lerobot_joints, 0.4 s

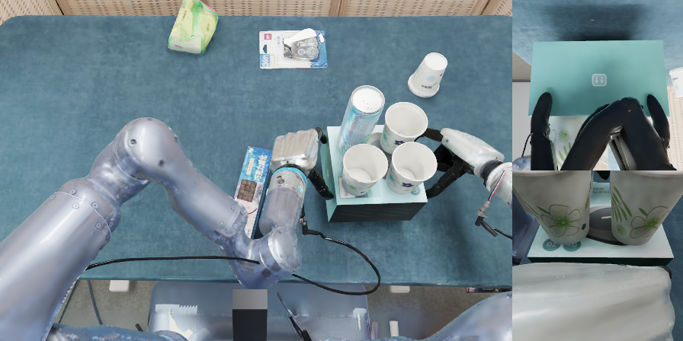R joints 32 -65 -2 -81 -87 49 40, 374 -304 111, -8 80 -59, 100 9 -1, 104, tips -26 68 140, -31 156 140, -36 73 93, -45 82 71, -59 80 60. L joints -101 -116 -25 -85 -14 88 31, 364 -124 120, 6 -82 -57, 100 6 1, 103, tips 36 65 139, 43 156 134, 41 79 82, 53 86 66, 65 83 53. Camera -5 -12 857, 44 2 -90, 3 -100 -1
{"right_j1.pos": 32.0, "right_j2.pos": -65.5, "right_j3.pos": -2.4, "right_j4.pos": -81.1, "right_j5.pos": -86.9, "right_j6.pos": 48.9, "right_j7.pos": 39.8, "right_grip.pos": 100, "right_thumb_x.pos": -25.8, "right_thumb_y.pos": 67.8, "right_thumb_z.pos": 140.5, "right_index_x.pos": -31.2, "right_index_y.pos": 156.0, "right_index_z.pos": 140.3, "right_middle_x.pos": -35.8, "right_middle_y.pos": 73.1, "right_middle_z.pos": 93.4, "right_ring_x.pos": -44.9, "right_ring_y.pos": 82.0, "right_ring_z.pos": 71.4, "right_little_x.pos": -59.5, "right_little_y.pos": 79.8, "right_little_z.pos": 60.3, "left_j1.pos": -101.0, "left_j2.pos": -116.4, "left_j3.pos": -24.6, "left_j4.pos": -84.7, "left_j5.pos": -13.9, "left_j6.pos": 88.1, "left_j7.pos": 31.2, "left_grip.pos": 100, "left_thumb_x.pos": 35.9, "left_thumb_y.pos": 64.6, "left_thumb_z.pos": 138.6, "left_index_x.pos": 42.9, "left_index_y.pos": 155.6, "left_index_z.pos": 134.2, "left_middle_x.pos": 41.1, "left_middle_y.pos": 79.2, "left_middle_z.pos": 81.9, "left_ring_x.pos": 52.5, "left_ring_y.pos": 86.3, "left_ring_z.pos": 66.5, "left_little_x.pos": 65.0, "left_little_y.pos": 83.0, "left_little_z.pos": 52.6}

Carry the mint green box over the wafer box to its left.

{"right_j1.pos": 35.4, "right_j2.pos": -61.4, "right_j3.pos": 2.5, "right_j4.pos": -98.8, "right_j5.pos": -73.7, "right_j6.pos": 46.5, "right_j7.pos": 23.3, "right_grip.pos": 100, "right_thumb_x.pos": -25.7, "right_thumb_y.pos": 67.8, "right_thumb_z.pos": 140.5, "right_index_x.pos": -31.2, "right_index_y.pos": 156.1, "right_index_z.pos": 140.3, "right_middle_x.pos": -35.8, "right_middle_y.pos": 73.1, "right_middle_z.pos": 93.4, "right_ring_x.pos": -44.9, "right_ring_y.pos": 82.0, "right_ring_z.pos": 71.4, "right_little_x.pos": -59.5, "right_little_y.pos": 79.8, "right_little_z.pos": 60.3, "left_j1.pos": -95.4, "left_j2.pos": -106.6, "left_j3.pos": -21.4, "left_j4.pos": -102.0, "left_j5.pos": -10.8, "left_j6.pos": 92.9, "left_j7.pos": 27.9, "left_grip.pos": 100, "left_thumb_x.pos": 35.9, "left_thumb_y.pos": 64.6, "left_thumb_z.pos": 138.7, "left_index_x.pos": 42.9, "left_index_y.pos": 155.6, "left_index_z.pos": 134.2, "left_middle_x.pos": 41.1, "left_middle_y.pos": 79.2, "left_middle_z.pos": 81.9, "left_ring_x.pos": 52.5, "left_ring_y.pos": 86.3, "left_ring_z.pos": 66.5, "left_little_x.pos": 65.0, "left_little_y.pos": 83.0, "left_little_z.pos": 52.6}
